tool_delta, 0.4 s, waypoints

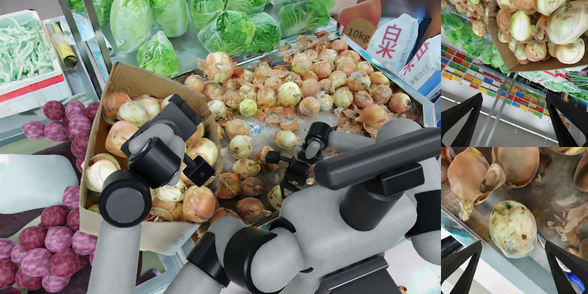R 220 968 587, -23 96 -14, 39 22 89, 89. L -119 490 427, -25 63 73, -71 39 -58, 89. Camera 1068, 0 79 62, 100 0 0

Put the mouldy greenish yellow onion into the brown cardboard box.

R504501541500501500500
